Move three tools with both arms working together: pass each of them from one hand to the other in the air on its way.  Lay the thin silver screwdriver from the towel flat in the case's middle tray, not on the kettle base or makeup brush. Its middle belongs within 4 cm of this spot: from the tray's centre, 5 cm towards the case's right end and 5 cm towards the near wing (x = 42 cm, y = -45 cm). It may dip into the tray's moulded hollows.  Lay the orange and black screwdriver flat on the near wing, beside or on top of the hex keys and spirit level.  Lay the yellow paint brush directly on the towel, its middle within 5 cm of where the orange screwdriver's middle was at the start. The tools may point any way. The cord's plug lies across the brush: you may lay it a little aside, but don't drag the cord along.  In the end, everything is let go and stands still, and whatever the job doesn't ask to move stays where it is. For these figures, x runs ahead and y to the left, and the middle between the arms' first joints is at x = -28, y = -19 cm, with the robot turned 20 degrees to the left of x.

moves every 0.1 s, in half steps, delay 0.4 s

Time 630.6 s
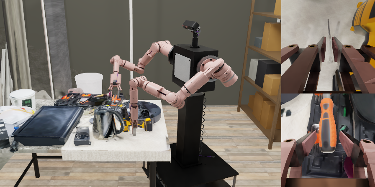C520 R444701769496585448400500507049e497659839 L487711632500600500478500597013e542637601

L500500500500500500495
L500500500500500500495
L500500500500500500495
L500500500500500500495
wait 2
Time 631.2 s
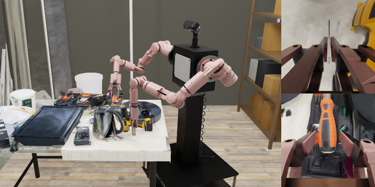C520 R444701769496585448400500507049e497659839 L487711632500600500477500597006e542637601

R499476502 L502486494
R500452506502502501500 L504472489501496498507
R500422506504506501500 L508456484501494498500
R505400504504508499500 L509440482502494501500
R519400477506506500481 L515430493503484499500
R533406450506506500480 L523424506503474497500
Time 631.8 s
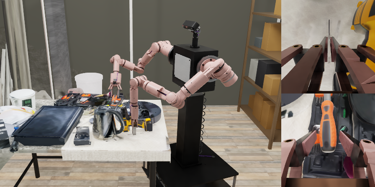C520 R444696769496585448400500508049e494657839 L488708631501600499476501597005e542637600

R546432425504506501488 L531428526506466496500
R554458409504506501500 L534434540506460494500
R559468402504504501500 L532442548507460492500
R560472399504502501500 L527446555506460494500
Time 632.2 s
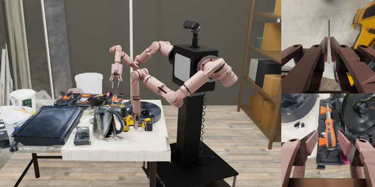C520 R449675765494588452401501515031e485650834 L492693629502600501464500593006e540634599

R560472399504504501500 L522454561506458494500
R562470399504504501500 L518462566506458494500
R563470397502504501500 L513470571506460494500
R563474397503504499500e497462392 L507474573508460495500
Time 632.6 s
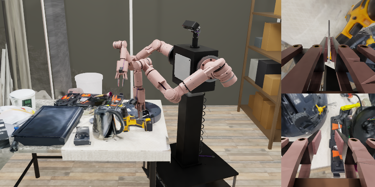C520 R461668745492589456402501520030e477646816 L499680639506600507435499576006e539631605

R565478398503504499500e505458398 L503480567506464494500
R565480402506502502500 L502486560505470493500
R568482401504502499500 L501492543503480497500
R568486401504504499500 L502494530503486499500
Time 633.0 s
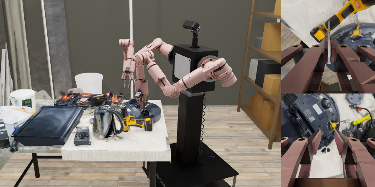C520 R475664724491591460403501525030e475640791 L502673655507599515414498551006e539629615

R565490402504506499500 L501498515501492498500e495492490
R570492400505504498500e548458415 Le492492480
R568494408505504498500e549458424 L499500496
R561494414504504499500
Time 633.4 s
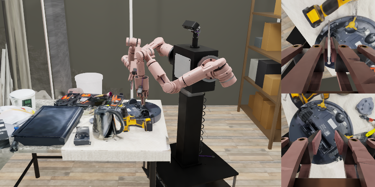C520 R489660703489593464404500529030e481632769 L503671665507598519406500535006e539628622

R547496436
R534500459503502499500
R516500480
R506498496 Le497498490
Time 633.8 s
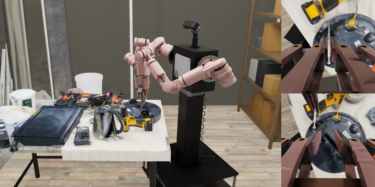C520 R502659682488594468405500533030e490625753 L502671665507598519406500534006e538627621

Le497498490
hold
hold
hold
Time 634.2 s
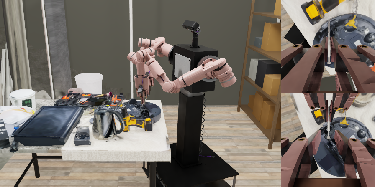C520 R506659677488594468406500533030e496622747 L502671665507598519406501534006e538627621

R498516495500500500492
R495530490500500500492
R494538487500500500495
R492540486
R495536490
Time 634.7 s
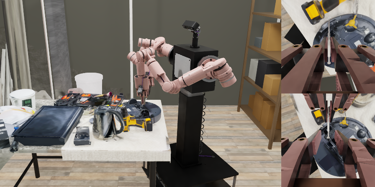C520 R506660676488594468406500534028e496623748 L502671665507598519406501534006e538626620

R495530490
R498516495500500500477
R500504500500500500477
R500502500500500500489
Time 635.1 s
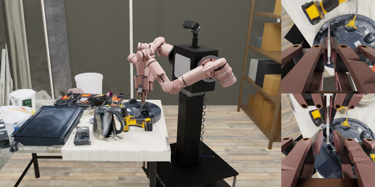C520 R505668673488594468406500534023e496626749 L502671665507598519406501534006e538626620

R500500500500500500495
R500500500500500500495
R500500500500500500495
hold
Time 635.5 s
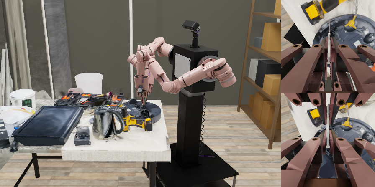C520 R504670673488594468406500534006e497627749 L502671665507598519406500533006e538626620

hold
hold
hold
L500500500500500500519
L500500500500500500519
L500500500500500500513
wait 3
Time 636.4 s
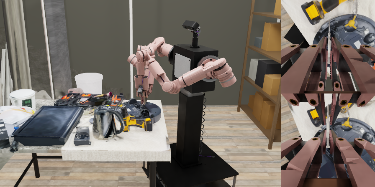C520 R504670673488594468406500534006e497627749 L502671665507598519406501533021e538626620

hold
L499484497500500500535
L498470495500500500535
R486500516 L495454492502500501523
R471500534 L494444487502500501506
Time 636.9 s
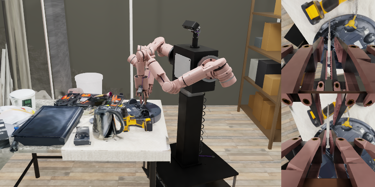C520 R504670673488594468406500534006e496628749 L502671665507598519406501533023e538625620

R447500557500502500495 L495454490
R430500577499504502495 L496466494
R418502585 L499482497
R417500589497504501495 L498496499
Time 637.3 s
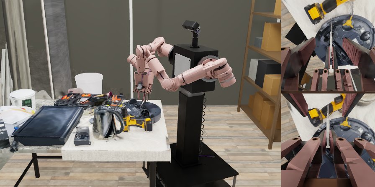C520 R501670676488594468406500534006e493629753 L502662664507598520406500534057e536621620

R413500592497506501495 Le498494489
R414502590 Le496494488
R411502593499504502495
R413500594499506502495
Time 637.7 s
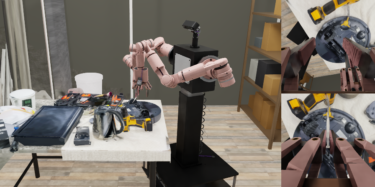C520 R485669693487593467407499536006e482633767 L501657663507598520406500534057e535616619

R413500594e477510592
R415500593497504501495e484510590
R417502593497506501495
R416502595500506500495
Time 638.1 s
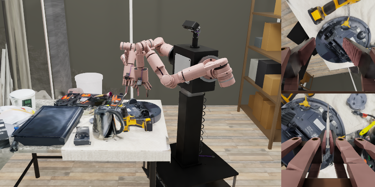C520 R467669713486593466407499538006e474635787 L501657663507598520406500534057e535616618

R415500594
R415500594499504502495
R416506595499506502495
R418512596
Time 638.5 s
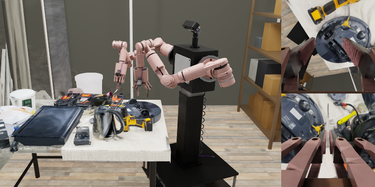C520 R450669733485592465408499539006e471636807 L501657663507598520406500534057e535616618

R419520594500506500495
R422528591498506499495
R428548587498504499495
R430560581498506499495
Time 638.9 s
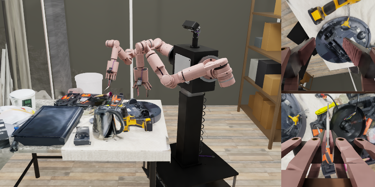C520 R432670752483592465409499541006e471634824 L501657662507598520406500534057e535616618

R437574573
R444582567498504499495
R460574551
R472562537
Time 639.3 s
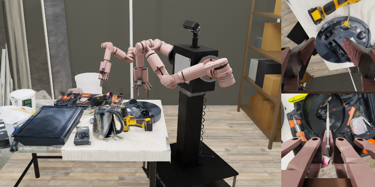C520 R415679770482591463410500544006e475634834 L501657663507598520406500534057e535616618

R488550517
R499542504
R502534501
R503526499e509520493
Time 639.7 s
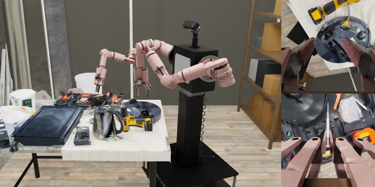C520 R405694782481591462411500545006e477637837 L501657663507598520406500534057e535616618

R500512500500502500514
R501502498500502500511
R502500501500500500508
hold
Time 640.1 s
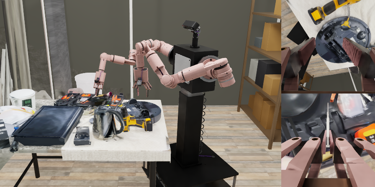C520 R405702782481591463411500545006e479640836 L501657663507598520406500534057e535616618

hold
hold
hold
hold
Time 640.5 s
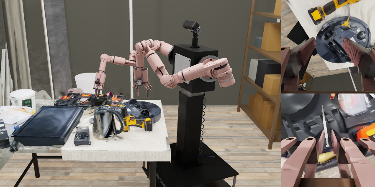C520 R405703782481591463411500546015e479641836 L501657663507598520406500534057e535616618

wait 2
R501480503500506500500
R501456504500510500500
R504428506503518499500
R506408506503524499500
R517418472502528501522
R535436440503534499522
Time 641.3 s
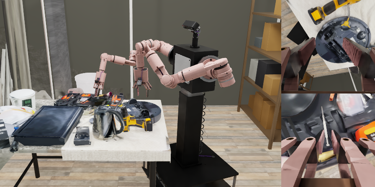C520 R405698783479591464413500550015e479640837 L501657662507598520406500534057e535616618

R544464414503530499514
R545490399500526500500
R549498394500524500500
R550500397501524498500
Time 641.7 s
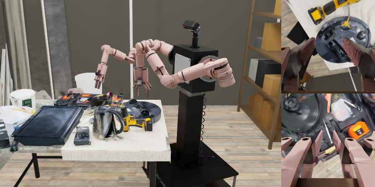C520 R410681778474592471428501569035e476636834 L501657662507598520406500534057e535616618

R551500395501524498500
R552500393501524498500
R548502392501524498500
R546504391501524498500
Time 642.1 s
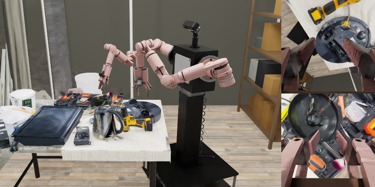C520 R420680757469593479444501583037e474639818 L501657662507598520406500534057e535616618

R534514395501524498500
R517524402501522498500
R509524429501516498500
R504518455501510498500
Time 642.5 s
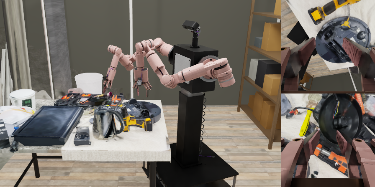C520 R430681735467593487463500593037e475641796 L501657662507598520406500534057e535616618

R502508477
R502500494
hold
hold
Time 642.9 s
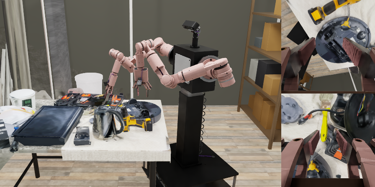C520 R432686720467594492476499597037e478640779 L501657662507598520406500534057e535616618

R499518497500504500500
R497534497
R499542497501506498500
R497546497500508500500
R499536497
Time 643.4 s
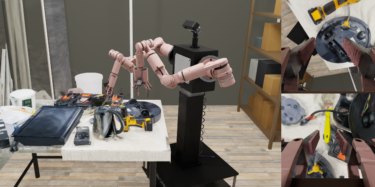C520 R431687718466594493478500597037e480640777 L501657662507598520406500534057e535616618

R502526501
R501522503
R502520501
R500512500501500498463
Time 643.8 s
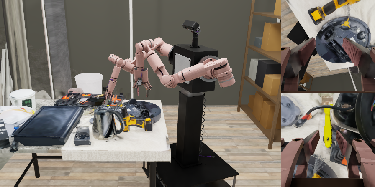C520 R431696718466594494481500598037e482643777 L501657662507598520406500534057e535616618

R500504500501500498463
R500500500500500500476
R502500501500500500479
R502500501500500500479
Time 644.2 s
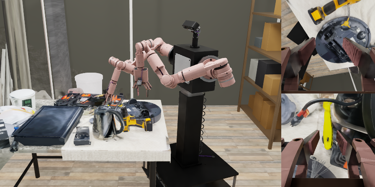C520 R431700718467594494482499598025e483645778 L501657662507598520406500534057e535616618

R500500500500500500479
hold
hold
hold
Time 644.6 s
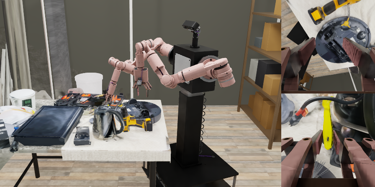C520 R431700718466594494481499598022e483645778 L501657662507598520406500534057e535616618

hold
R513490500501496498490
R524478498501494498490
R531472507501488492490
R538470518503482486490
R537468522505486487490
R536468519504490489490
R537468516502494490490
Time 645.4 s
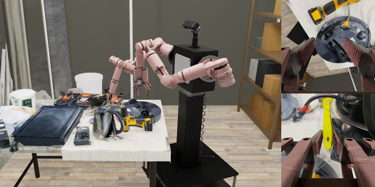C520 R436696718470595493476500597022e482644778 L501657662507598520406500534057e535616618

R538466514502498490490
R543466516502500494490
R546466515501500498490
R544466514
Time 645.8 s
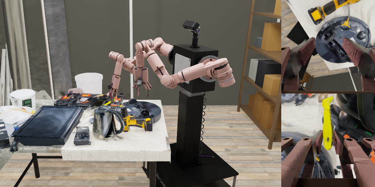C520 R445690723480598494467500595022e480642779 L501657662507598520406500534057e535616618

R543466516
R524482509
R504496501
hold
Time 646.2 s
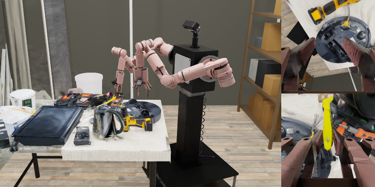C520 R454682727483598495467499595022e479640779 L501657662507598520406500534057e535616618

hold
R506476502498496506490
R514452503496492511490
R531426492491484520490
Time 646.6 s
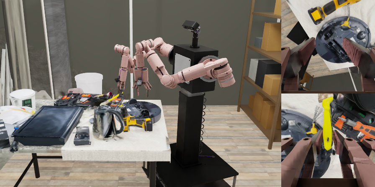C520 R458679728483598495467499594022e479640778 L501657662507598520406500534057e535616618

R549408484488476528490
R571434458491462518490e493460472
R588464434494450506490e501464468
R590488428496452505490
R593506421497456503490
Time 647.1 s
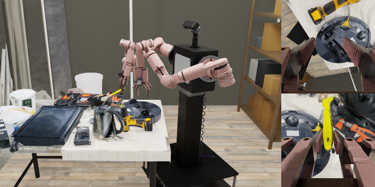C520 R464664727471595486456500590022e479636775 L501657662507598520406500534057e535616618

R595512420497456501490
R595512422497458503490e524490464
R593512425497460503490e522486468
R585510431497460503490
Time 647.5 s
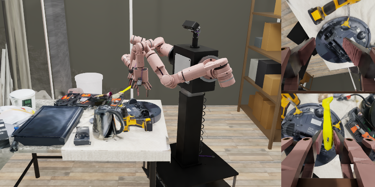C520 R484661711475593473427500569022e481632767 L501657662507598520406500534057e535616618

R565508449497470501490
R546506468499480502490
R523502485499490502490
R505500498
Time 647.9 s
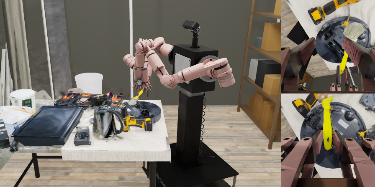C520 R504664695483592464409500542022e487631760 L501657662507598520406500534057e535616618

hold
hold
L505516504
L507534509
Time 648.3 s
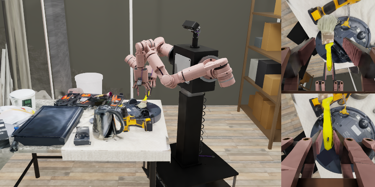C520 R510664690486591462406499534022e490631757 L501657662507598520406500534057e535616618

L507544511
L509548512
L507542509
L504534506
L501518503498500499460
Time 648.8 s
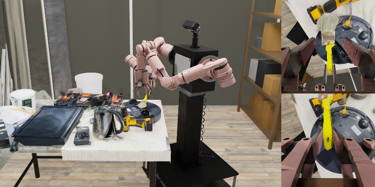C520 R510664690486591462406499534022e490631757 L502663664507598520406500534057e536620618

L500504500498500499460
L500500500500500500460
L500500500500500500465
L500500500500500500465
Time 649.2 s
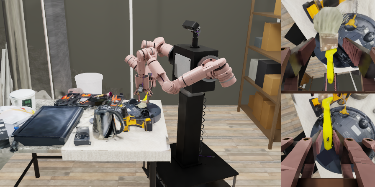C520 R510664690486591462406499534022e490631757 L503670665507598519406501534046e537625618

L500500500500500500465
hold
hold
hold
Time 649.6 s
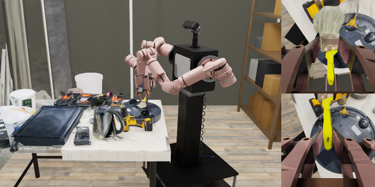C520 R510664690486591462406499534022e490631757 L503670665508598519406501534036e537626618

hold
R500500500501500498520
R500500500500500500520
R500500500500500500517
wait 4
R503480510 L496502477499506502490
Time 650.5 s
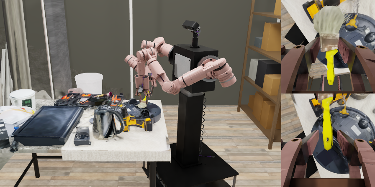C520 R510664690486591462406499534040e490630756 L503670665508598519406501534036e537626617

R505458521 L490506452497514503490
R497452550 L482510421492520505490
R486454578 L478512398489526507490
R478468590e455476535 L473520386489528507490
R473480592e449480547 L470526383489530507490
R477490570 L469538391492526505490
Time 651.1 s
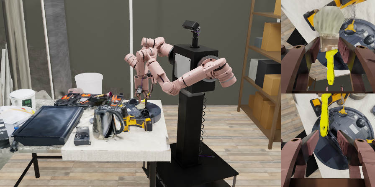C520 R510658696486592462406500534040e488628757 L500671656506599516410499543036e537625612

R484492545 L466548396492520505490
R492496523e473478526 L463562403492514504490
R497500503e473470526 L463570410495512502490e516518463
L465576415495512502490e515518471
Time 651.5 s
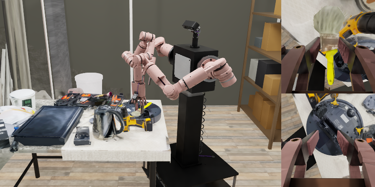C520 R506652715486591462406499534040e480624763 L494676632504600507423498564036e538626598

L466578419495510502490
Re483474517 L474574444497510501490
Re478466524 L485570465497508501490
L494554483
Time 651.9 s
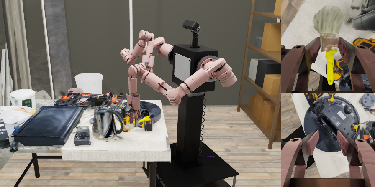C520 R505652718486591462406499534040e476621768 L486691612501600503431499572036e540629589

L500536494
Re484470522 L499526497
Re480464525 L499522497
L500510500498502499518
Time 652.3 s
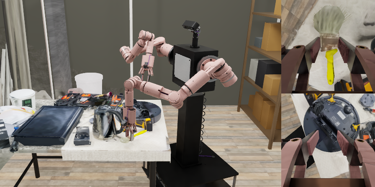C520 R505652717486591462406499534040e474617770 L481706603500600501435500576036e542631586

L502502501498502499518
L500500500500500500516
hold
hold
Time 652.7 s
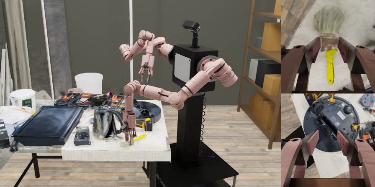C520 R504652717486591462406499534040e473615772 L481710603500600500435500576037e543633587

hold
hold
hold
hold
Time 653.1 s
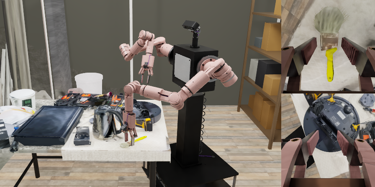C520 R505652718486591462406499534040e472614773 L481710603500600500436500577052e543633587

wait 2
L500480500
L500460500
L503434497
L505416493
L509414488
